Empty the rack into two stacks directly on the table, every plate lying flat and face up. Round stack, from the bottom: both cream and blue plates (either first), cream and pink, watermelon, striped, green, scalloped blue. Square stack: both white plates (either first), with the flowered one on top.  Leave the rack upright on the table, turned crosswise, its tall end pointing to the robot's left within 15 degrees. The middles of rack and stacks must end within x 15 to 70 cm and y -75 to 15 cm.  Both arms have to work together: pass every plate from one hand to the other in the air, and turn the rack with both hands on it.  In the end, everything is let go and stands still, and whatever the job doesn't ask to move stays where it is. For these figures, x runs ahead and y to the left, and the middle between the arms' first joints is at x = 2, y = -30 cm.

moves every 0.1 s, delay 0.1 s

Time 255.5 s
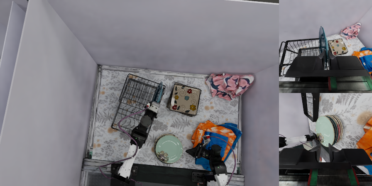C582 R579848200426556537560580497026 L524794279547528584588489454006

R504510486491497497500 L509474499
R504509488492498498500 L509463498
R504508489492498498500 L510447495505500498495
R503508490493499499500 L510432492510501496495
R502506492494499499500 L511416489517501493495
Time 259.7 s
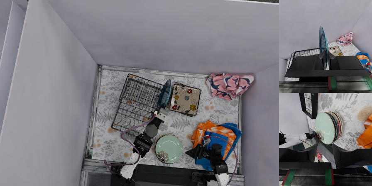C582 R579842201426558535561579497055 L534768269550516585587499450006

R500455526494504496500 L533499442516504518495
R501457524492504496500 L528504445518503518495
R502459523492505495500 L523510450518500519495
R503460524491506495500 L520520455518499521495
R503461523491506494500 L519527457518498522495
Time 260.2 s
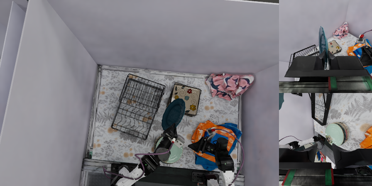C582 R579818215428557539561579497055 L548773241558515580576526440006

R502463522491506494500 L516534460518498523495
R502465521491506494500 L511539462519498523495
R501478514491505495500 L505543466519497524495
R501488509491505495500 L500546469519497524495
R501503501490504496500 L496549474519497524495
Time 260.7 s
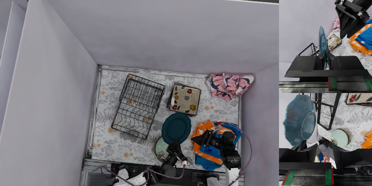C582 R579799226430558542562578495055 L554790220560517578560555442006

R501510498491503496500 L493553476519497525495
R501513497492502496500 L490555480519496525495
R501513498494501496500 L489555482518496525495
R501512500495501496500 L490543489516496521495
R501511501495501496500 L491532494513496517495
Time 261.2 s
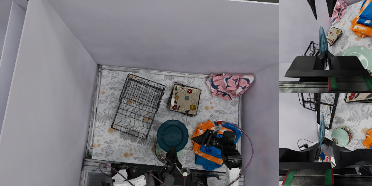C582 R579799225431560541562578490055 L552812208559518578540578451006

R500510501496501496500 L493516500510495512495
R501506501498501497500 L494507503508495508495
R501503499 L495504504506495507495
L496508504504496508495
L497511503503496510495
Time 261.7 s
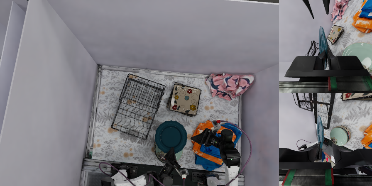C582 R579802225434564539565575486055 L551812208558513580540581457006

L498514503503497511495
R500498499 L499515502502497510495
L500515501501498509495
L502515500500499508495
L502512500500500506495
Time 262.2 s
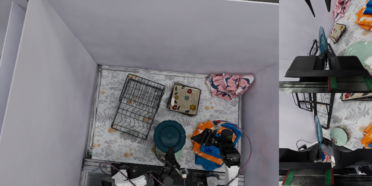C582 R579802225434564539565575486055 L550814208555514582537584461006

L501508500500500504495
L499504500
hold
hold
hold
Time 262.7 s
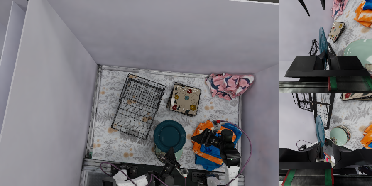C582 R579802225434564539565575486055 L550816208554516582534586461006

R498504499
R496510499
R491519500
R486525503
R479524507
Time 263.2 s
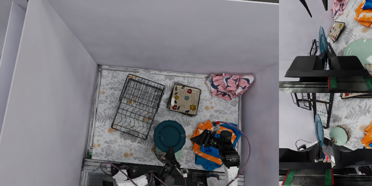C582 R577806223434565537565575486055 L550816208554516582534586461006

R474520510
R471515512503502500500
R469513513504502500500
R475511513503503500500
R480509513503504500500
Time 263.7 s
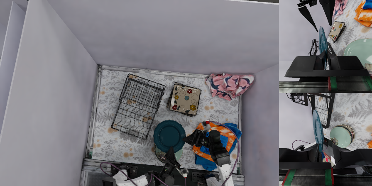C582 R566813223433565535565575488055 L550816208554516582534586461006

R489506512503504500500
R495505511502504500500
R499504509502503500460
R500503507501502500460
R500503506501502499460
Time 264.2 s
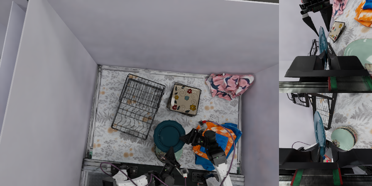C582 R563814225433564538565575487017 L550816208554516582534586461006

R500503505501501499483
R500504505501501499488
R502505504501500498491
R502505503502500498492
R502505503502500497492
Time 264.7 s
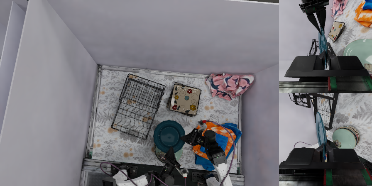C582 R562813225432563538563577486008 L550816208554516583535585460007

R502505503502500497492
R503505503501500497492 L501498500
R503505503501500497492 L501498500
R502504503501500497492 L501498500
R502504503501500497492 L501498500
R503504502501500497492 L501498500
R503504502 L500498500
R502504502 L500498500
R502504502 L501498500
R503504502 L501498500
R503504502 L501498500
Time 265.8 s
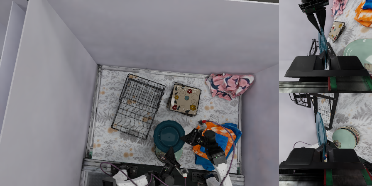C582 R562814225432562538563577487008 L550816208554517583534585460007

R503504502 L501498500
R502504502 L500498500
R502504502 L500498500
R502504502 L500498500
R502504502 L500498500
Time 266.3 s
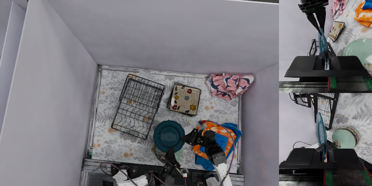C582 R562814225432562538563577488008 L550817208554517582534585460007

R502503502 L500498500
R502503501 L500497500500501500540
R502503501 L500497500500501499540
R502502500 L500497501499500498538
R496490498500500506493 L499498501498499495507
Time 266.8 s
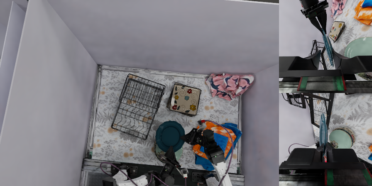C582 R564818226437568537569571486007 L550817208555517581529588462048

R495486498502499507493 L499498501498498495500
R494486498502499508493 L499498500498498495500
R494486498502499508493 L499498500498498495500
R494486497502499507493 L499498501498498495500
R494485497502499507493 L498498501498498496500
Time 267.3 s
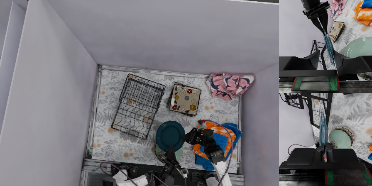C582 R564819226437568538568571485007 L550816208555517582531587461052

R495486497502498506493 L499498501
R495488496501498505494 L501499493
R495490496500498504494 L503501485
R495493496499498504494 L504499471
R496495497 L506498459499501502500
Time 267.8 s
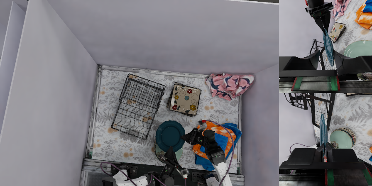C582 R564816226435565539566574487006 L551813205555514583538584461052

R498501491500500503494 L496491464496499500485
R499506485501500503494 L484491475492496500485
R500517470502501506494 L468492501489493500489
R501521460505502509494 L458492519487492500500
R500525453507503512494 L456502536486493502500
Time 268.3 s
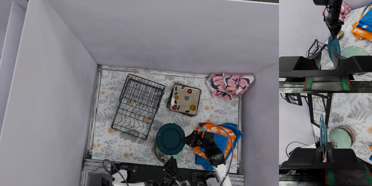C582 R566825218435565539566574486006 L546796197553508584557570458037

R499524452509504513494 L459511548485493504500
R496523458510504514494 L468524552484497506500
R494524463510503515494 L478532552483500508500
R494524477509503513494 L484539552482503508500
R494524488507503511494 L487539551481505506500
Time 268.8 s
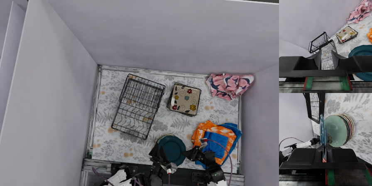C582 R569841196430555546557582489006 L523786221535510593576556466037

R492515500505503508494 L489540552481507504500
R492507507505503507494 L491543553480507503500
R492498510504502505495 L493547555479508503500
R494497509503502504495 L494549556478509501500
R495495507502501503495 L492549556478509500500
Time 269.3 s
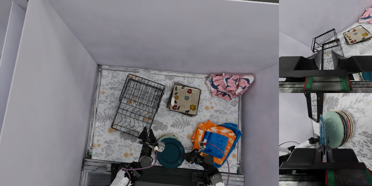C582 R568847195428549549553585492006 L508786245526515595583547470037

R495496506501501503495 L490549556478509497500
R495496505 L488549555478508496500
R495496505 L487550555478508494500
R496496505 L485552555478508493500
R497497503 L483554555478507492500
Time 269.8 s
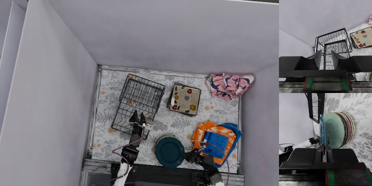C582 R568847196428548550551586493006 L494788269522521595588537471037

R498498502 L481556555479507491500
R499498500 L480557554479507490500
L479558553479507489500
L478558553480506488500
L478560550480506488500
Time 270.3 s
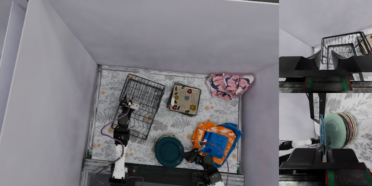C582 R567846196427547550550586492006 L478792293520525595593526473037

L479562546480506488500
L486561535480506489500
L493559524481507490500
L504556510482508492500
L510550501483509493500
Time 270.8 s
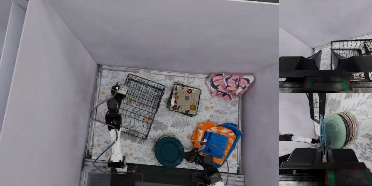C582 R567846196427547550550586492006 L467796308520527594595518475037

L512548497484508494500
L511547497484508495500
L510549498484507495500
L510549498484507496500
L508547498485506496500
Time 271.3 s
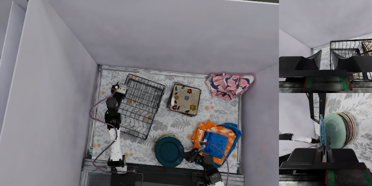C582 R567846196427547550550586492006 L469799308523529593595515471037

L507538497488505497500
L505524496492503498500
L503512495496502499500
L502505497
L500502498
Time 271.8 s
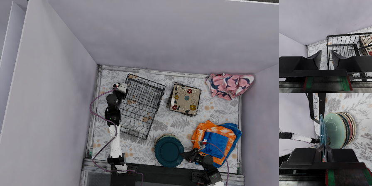C582 R567846196427547550550586492006 L471809308529539588594508466037

L500497499
L499494500
L499494500
L499494500
L499494500
L499494500
L499494500
L499494500
R498505502 L499494500
R497510503499500500495 L499494500
R497519503 L499494500
R497528503498501500495 L499494500
R499534501497501498495 L499494500
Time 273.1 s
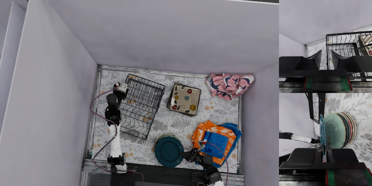C582 R567849196427547550550586492006 L471810308529540587594508466037

R501534500497501496495 L499494500
R505537499495502491519 L499495500
R508541497493502488519 L499495499
R509541496492503486517 L500496499
R510540495493502486500 L500496499
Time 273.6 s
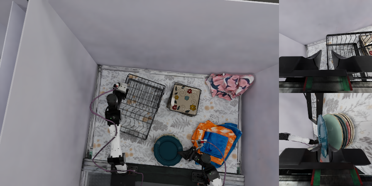C582 R566853198429549550553585493024 L471809308528539588594508466037

R513531493493502488500
R517523491493501490500
R525512489493501491500 L500503500
R531501489494501493500 L500503501
R534486489495500494500 L500503501
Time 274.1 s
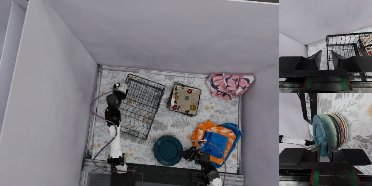C582 R571855198433554552558581490024 L471808308528538588594509466037

R532479486494498495500 L500503500
R512485490492497490511 L500503500
R494499494488498484511 L500503500
R469518502485502477509 L500503500
R459529514484508471500 L500502500
